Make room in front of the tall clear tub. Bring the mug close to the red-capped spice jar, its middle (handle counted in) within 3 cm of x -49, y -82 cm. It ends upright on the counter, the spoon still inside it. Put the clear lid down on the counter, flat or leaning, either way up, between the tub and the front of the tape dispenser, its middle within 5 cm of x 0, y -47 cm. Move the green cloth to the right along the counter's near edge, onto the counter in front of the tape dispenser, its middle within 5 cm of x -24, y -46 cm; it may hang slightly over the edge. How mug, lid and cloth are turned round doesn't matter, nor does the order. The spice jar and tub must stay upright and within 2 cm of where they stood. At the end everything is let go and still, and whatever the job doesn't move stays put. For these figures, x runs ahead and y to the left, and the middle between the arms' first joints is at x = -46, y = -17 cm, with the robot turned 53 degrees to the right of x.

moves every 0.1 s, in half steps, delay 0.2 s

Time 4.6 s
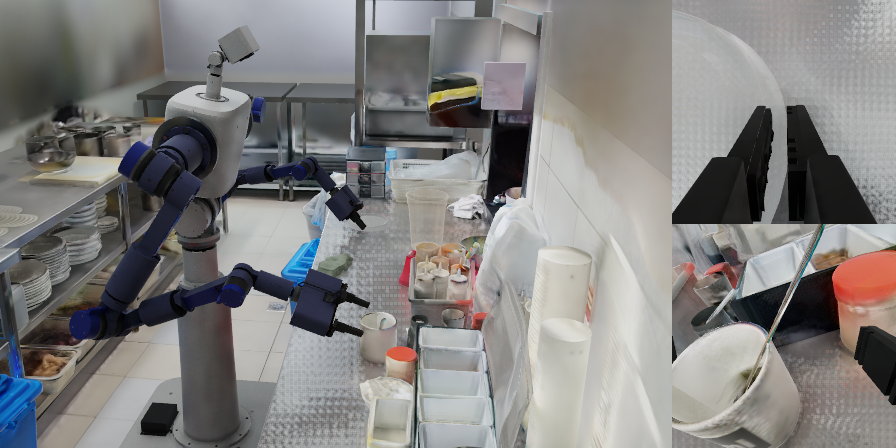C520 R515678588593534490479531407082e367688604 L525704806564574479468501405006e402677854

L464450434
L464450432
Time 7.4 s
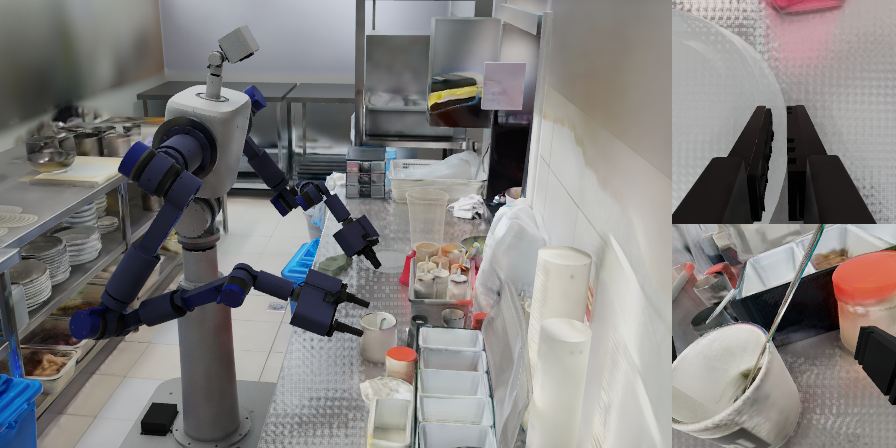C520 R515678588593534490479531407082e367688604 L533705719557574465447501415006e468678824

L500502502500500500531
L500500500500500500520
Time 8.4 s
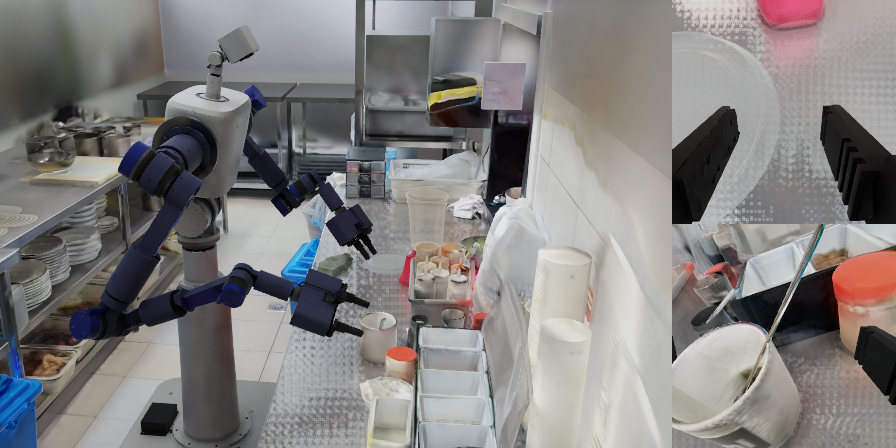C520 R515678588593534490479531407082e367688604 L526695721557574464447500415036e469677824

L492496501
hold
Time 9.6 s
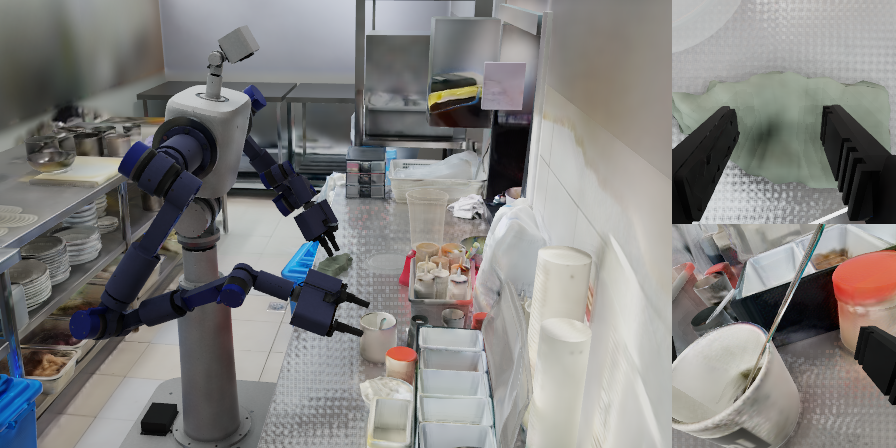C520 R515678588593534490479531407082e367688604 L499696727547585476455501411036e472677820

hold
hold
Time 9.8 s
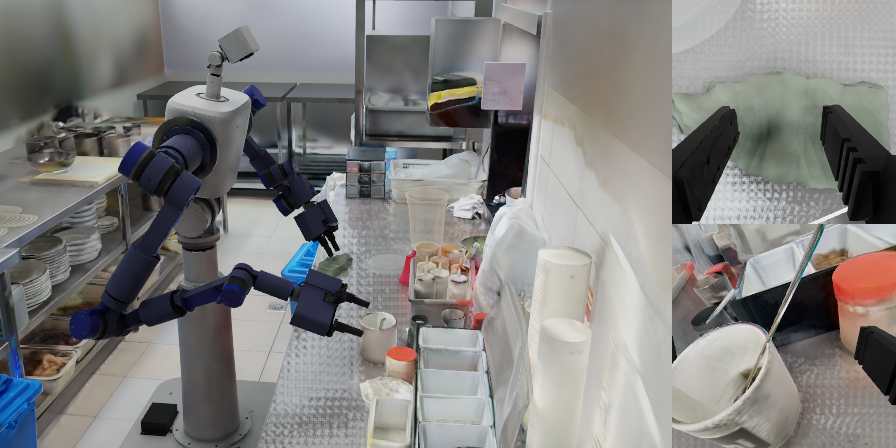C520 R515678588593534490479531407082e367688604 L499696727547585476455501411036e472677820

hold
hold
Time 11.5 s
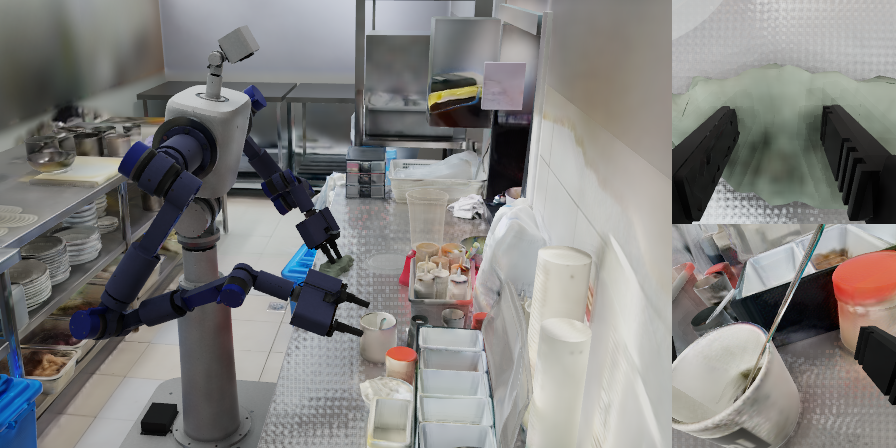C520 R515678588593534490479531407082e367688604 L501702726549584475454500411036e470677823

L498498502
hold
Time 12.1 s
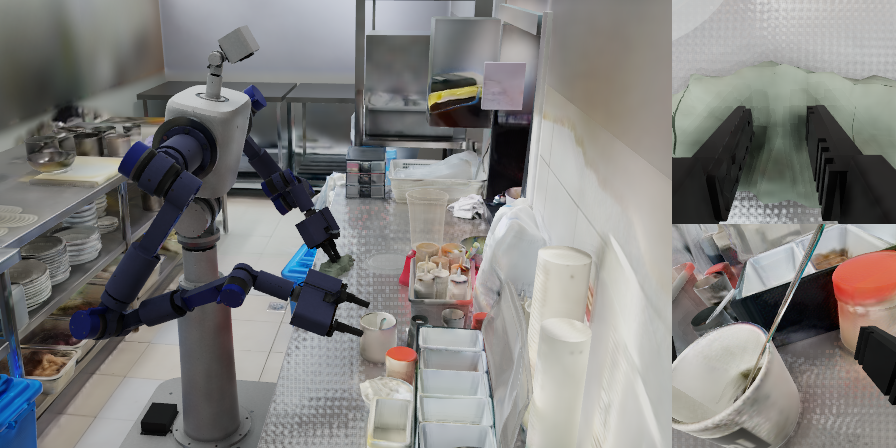C520 R515678588593534490479531407082e367688604 L501702726549584475455500411018e470677823

L498500500500500500488
L498500500500500500488
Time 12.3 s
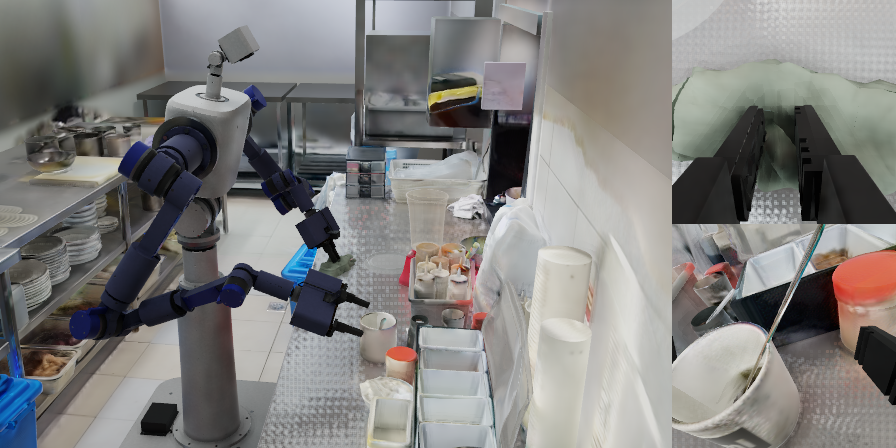C520 R515678588593534490479531407082e367688604 L501702726549584475455500411013e470677823

L500484500
L500470500
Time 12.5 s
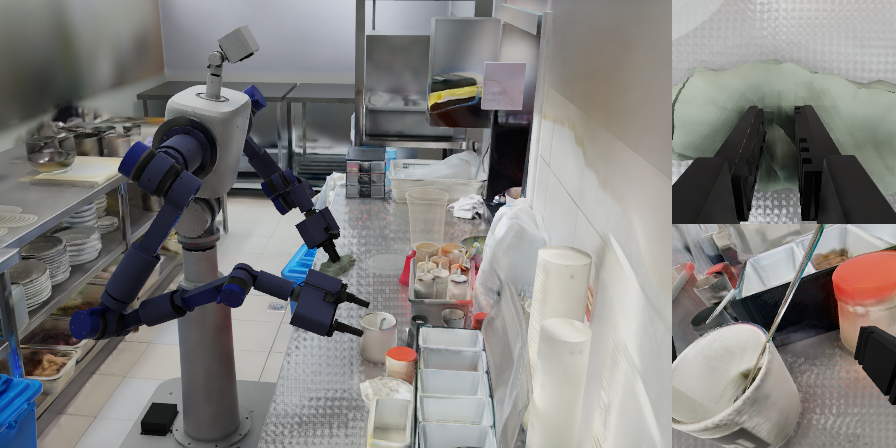C520 R515678588593534490479531407082e367688604 L501702726549584475455500411012e470677823

L500454500
L500442500
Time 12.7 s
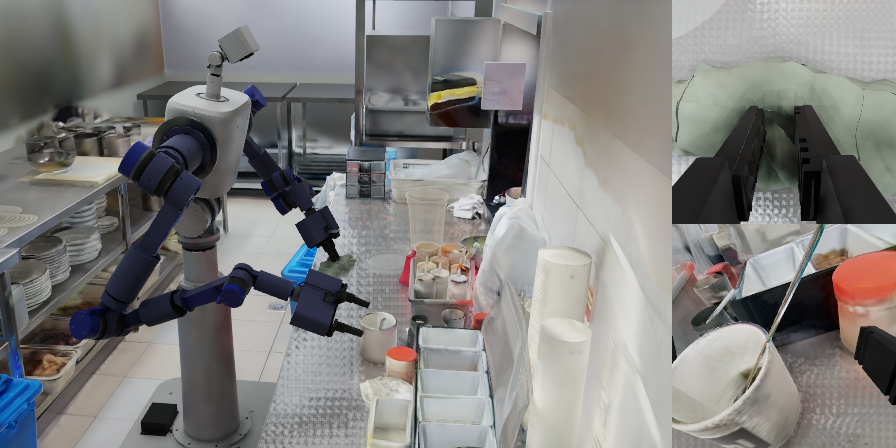C520 R515678588593534490479531407082e367688604 L500701727548584476455500411012e470677822

L502464498
L502490498
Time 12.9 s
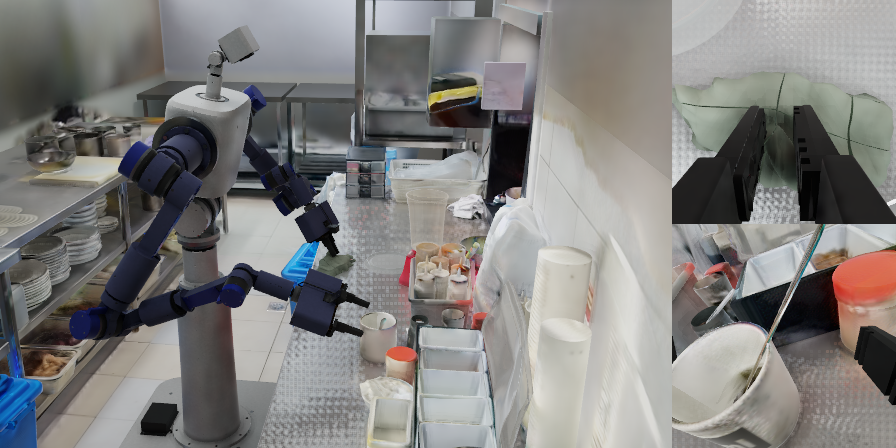C520 R515678588593534490479531407082e367688604 L500696727548584476455501411012e472676820

hold
hold
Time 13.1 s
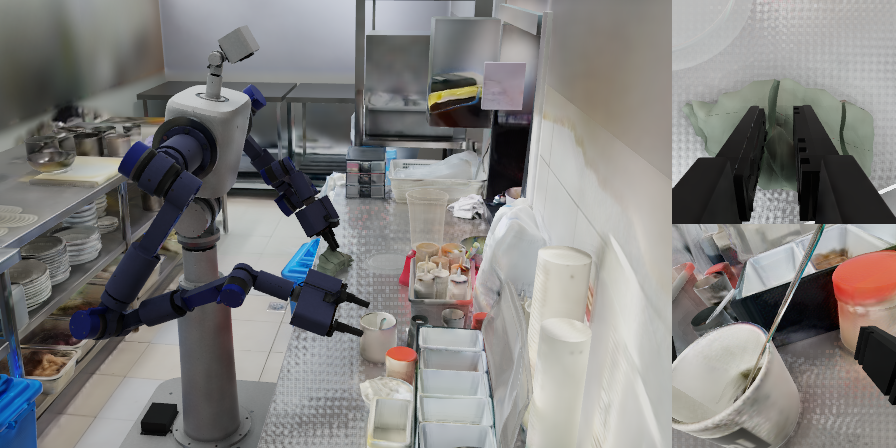C520 R515678588593534490479531407082e367688604 L500693726548584476455500411012e473676819

hold
hold
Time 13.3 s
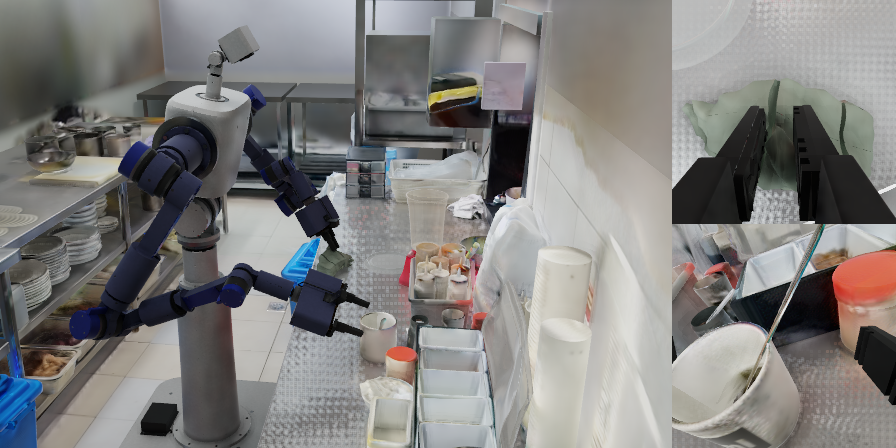C520 R515678588593534490479531407082e367688604 L500693726548584476455500411012e473676819

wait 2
L502506480e502500484
L508522431e510500445
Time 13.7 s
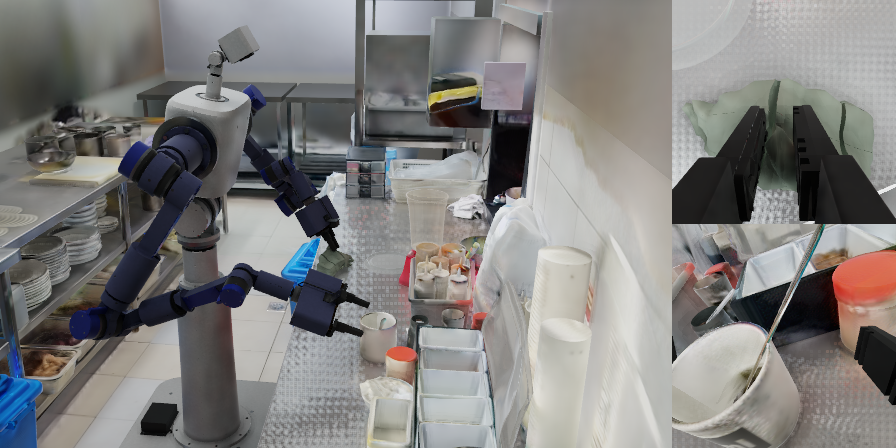C520 R515678588593534490479531407082e367688604 L500693726548584476455500411011e473676818

L515532382e515496404
L512530360e515488384
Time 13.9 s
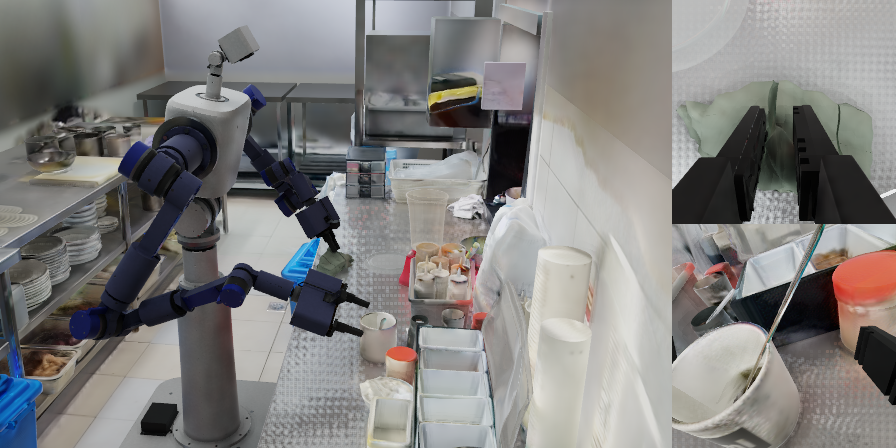C520 R515678588593534490479531407082e367688604 L501694723548584476455501411011e474676815

L507522370e510484390
L502510413e504488427
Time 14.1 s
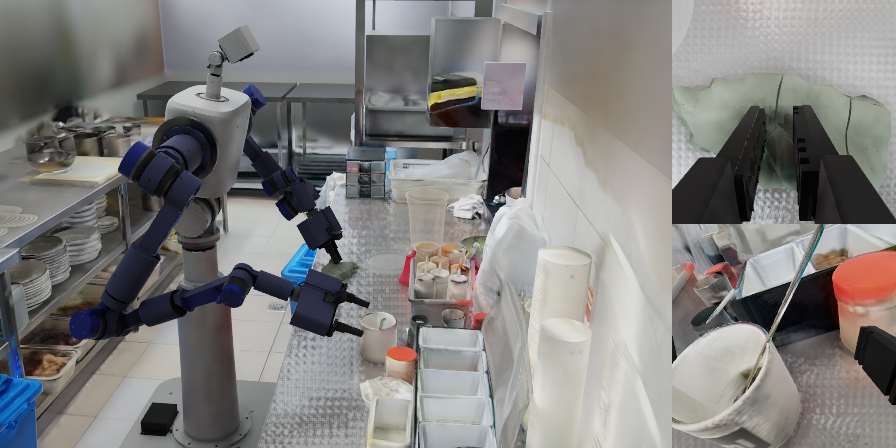C520 R515678588593534490479531407082e367688604 L503698709548584476455501411011e475675804

L500502466e501494472
L499500494
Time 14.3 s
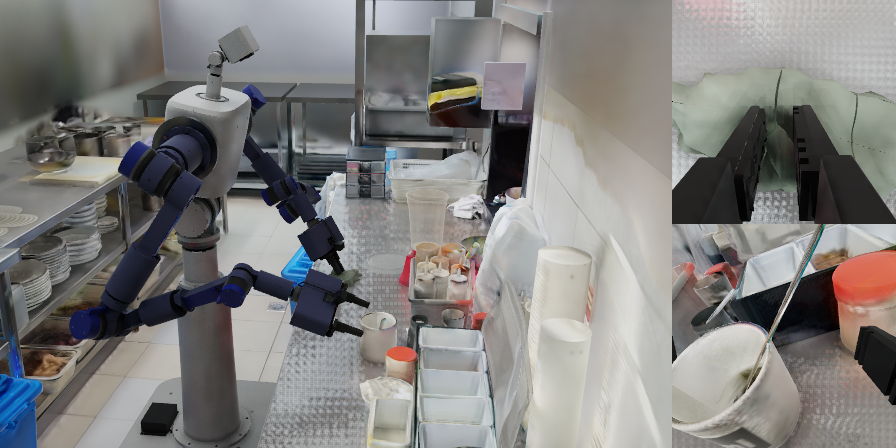C520 R515678588593534490479531407082e367688604 L503700697548584476455500411011e476674794

hold
hold
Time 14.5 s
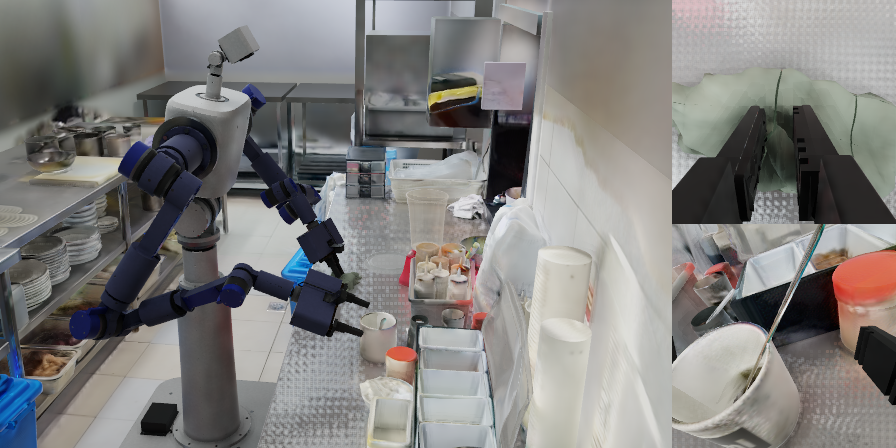C520 R515678588593534490479531407082e367688604 L503700694548584475454500411011e476673791

hold
hold
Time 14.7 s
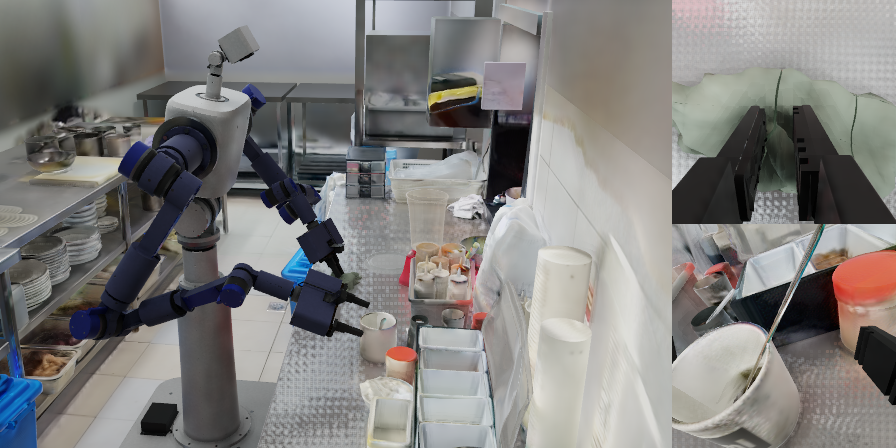C520 R515678588593534490479531407082e367688604 L503700694548584475454500411011e476673791

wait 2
L500500500500500500535
L500500500500500500535
L500500500500500500524
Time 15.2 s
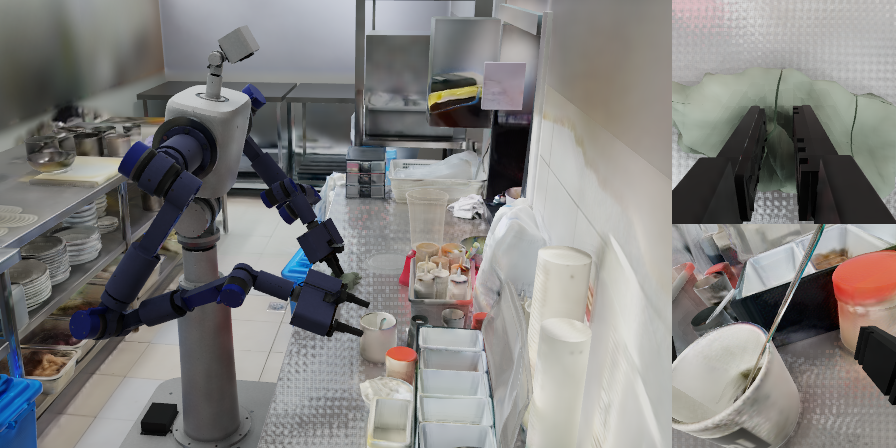C520 R515678588593534490479531407082e367688604 L503700694548584475454500411016e476673791

L500500502500500500508
L500480502
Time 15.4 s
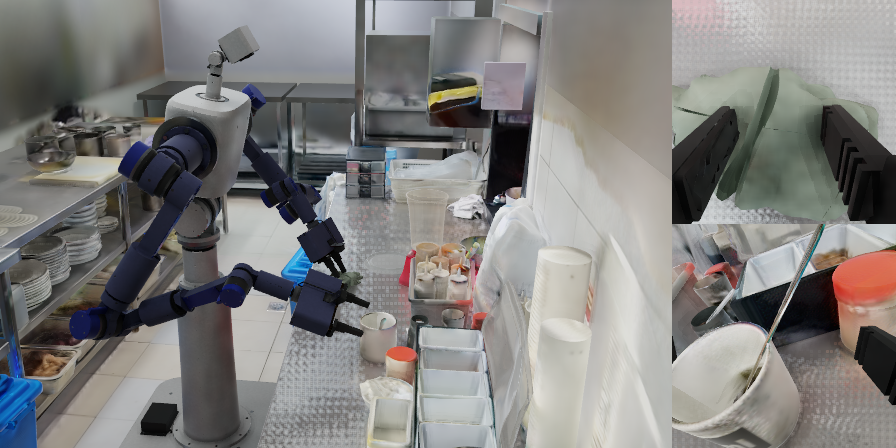C520 R515678588593534490479531407082e367688604 L504699693549583475455500411040e477673791

L498460500
L482444500500500500538
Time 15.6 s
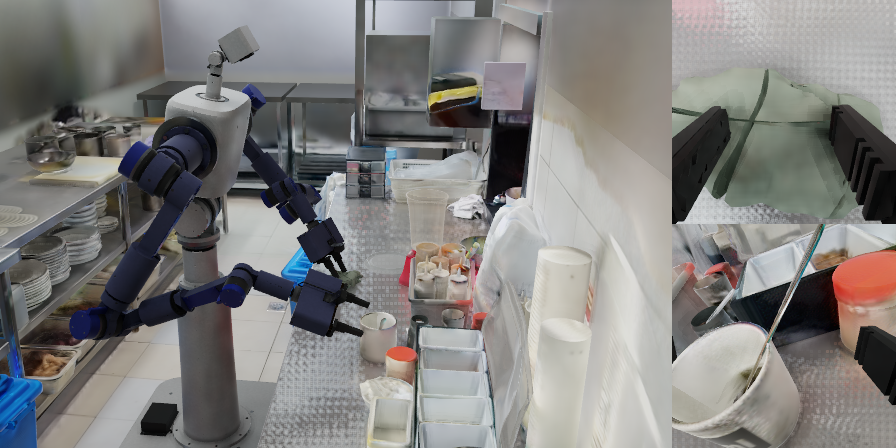C520 R515678588593534490479531407082e367688604 L503699694549584475455500411044e477673791

L468436502500500500538
L462442502500500500524
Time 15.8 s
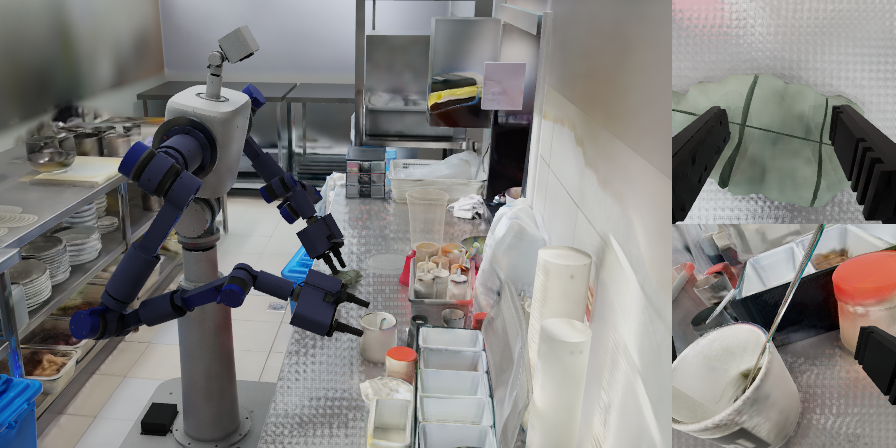C520 R515678588593534490479531407082e367688604 L502695694549584476455501411051e477672789

L460448503500500500507
L476472501
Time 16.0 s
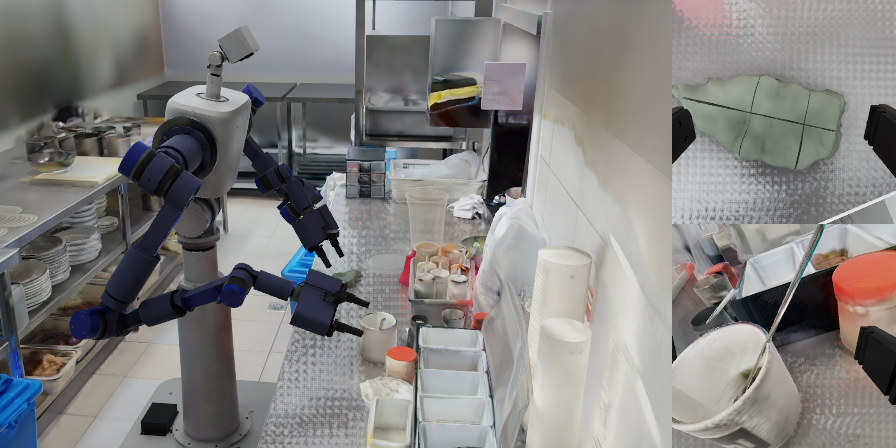C520 R515678588593534490479531407082e367688604 L498687695549584477455501411082e477671785

L496492498
hold
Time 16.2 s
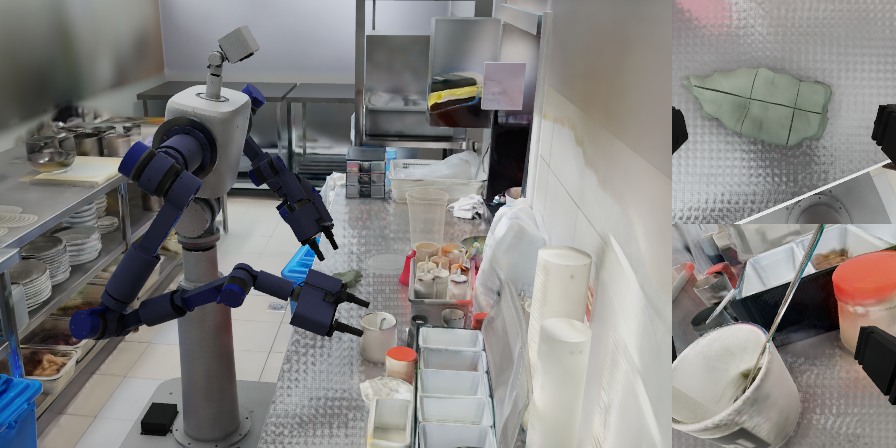C520 R515678588593534490479531407082e367688604 L495683695548584476455501411082e477670783

hold
hold
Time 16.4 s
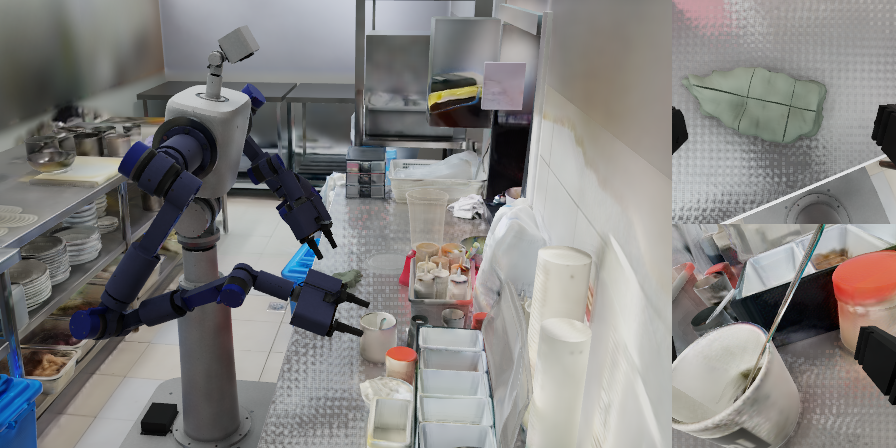C520 R515678588593534490479531407082e367688604 L494683695548584476455501411082e477670782

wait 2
R505496511498494502500e510502481
R518488538489478507500e535506434
R525480560477462513500e563502382
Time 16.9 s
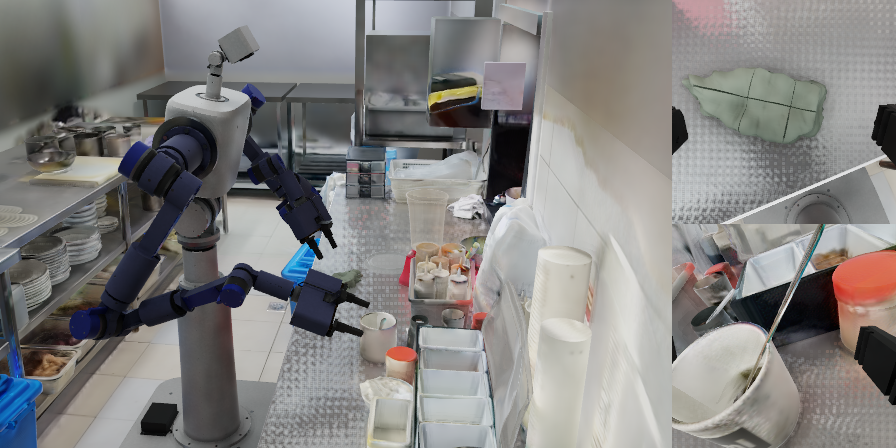C520 R515679589593535491480530407082e367688602 L494683695548584476455501411082e477670782

R519480562468456520500e584490352
R505488546462460522500e592474351
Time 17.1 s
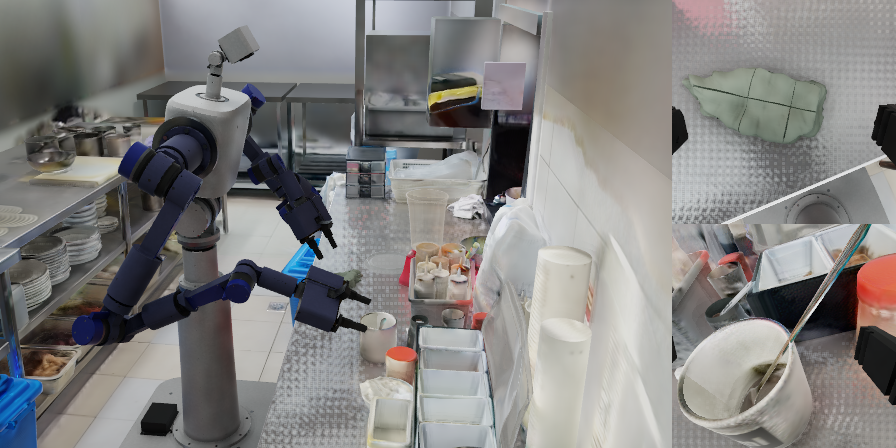C520 R517677594592538499488525404082e372689594 L494683695548584476455501411082e477670782

R496492521464468518500e576464373
R494496505475480513500e549470420
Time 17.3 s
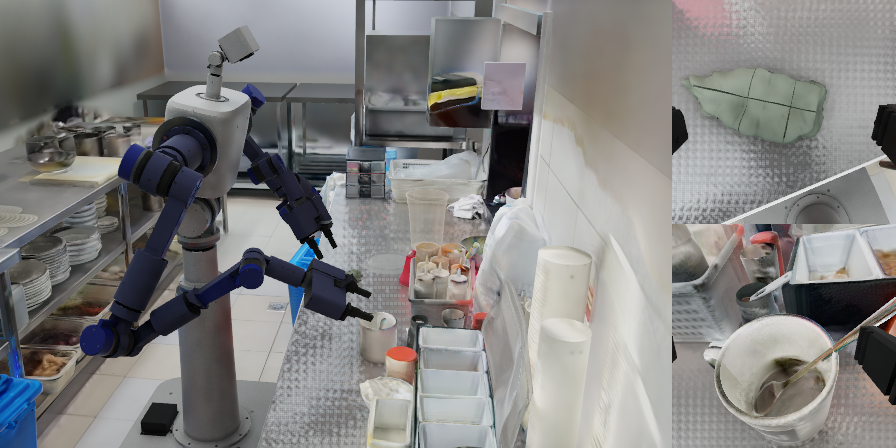C520 R519676600588546508503512401082e381687578 L494683695548584476455501411082e477670782

R498498500491492505500e521488469
hold
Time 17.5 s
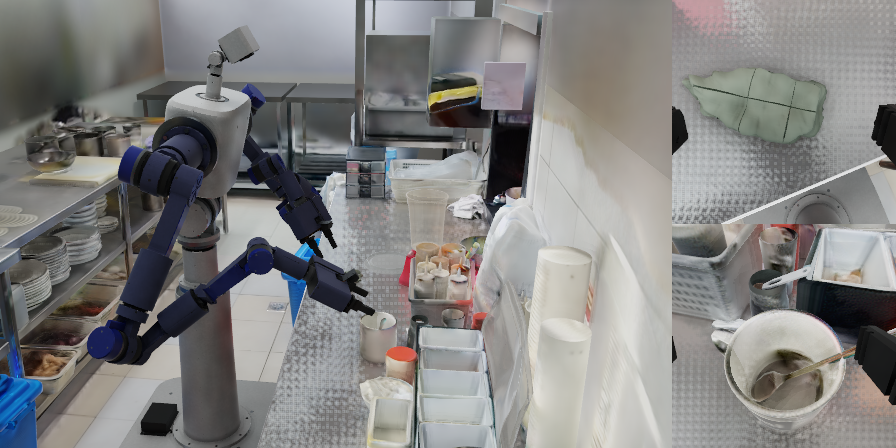C520 R518675602584553511513501401082e388684567 L494683695548584476455501411082e477670782

hold
hold
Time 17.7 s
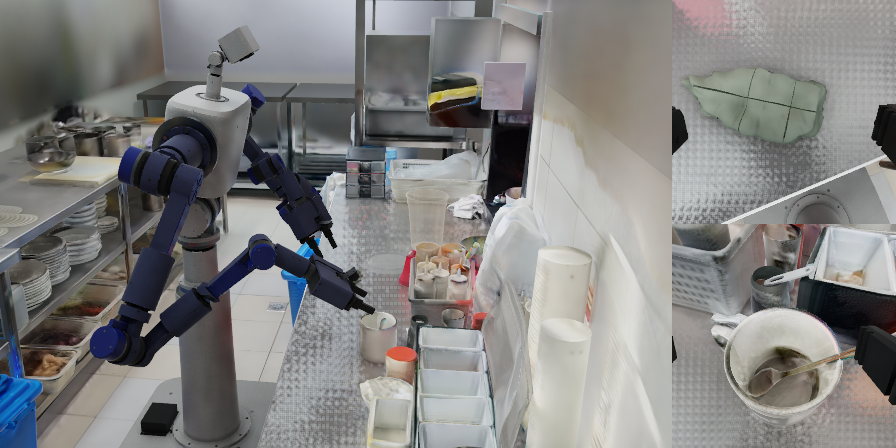C520 R518675602583554512515498401082e390683564 L494683695548584476455501411082e477670782

hold
R503504506500498502500e512500497
R510508521499488510500e540492481
R518512536498476518500e578482461
